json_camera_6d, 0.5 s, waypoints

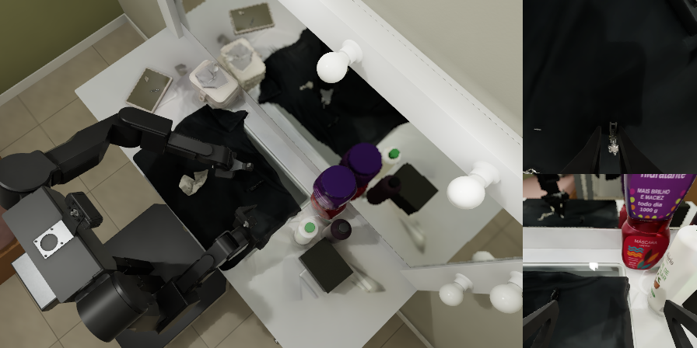R 8 150 1206, 71 -47 52, 65 72 -24, 99. L -122 -10 1415, 12 29 95, -16 95 -27, 15. Camera 1367, 0 -29 -96
{"right": {"position": [0.008, 0.150, 1.206], "rotation": [0.266, -0.507, -0.820, 0.650, 0.722, -0.236], "gripper": 0.099}, "left": {"position": [-0.122, -0.010, 1.415], "rotation": [0.980, 0.119, -0.157, -0.159, 0.948, -0.275], "gripper": 0.015}}

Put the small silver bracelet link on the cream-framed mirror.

{"right": {"position": [0.008, 0.150, 1.206], "rotation": [0.266, -0.507, -0.820, 0.650, 0.722, -0.236], "gripper": 0.099}, "left": {"position": [-0.127, -0.005, 1.419], "rotation": [0.982, 0.121, -0.146, -0.159, 0.946, -0.284], "gripper": 0.000}}
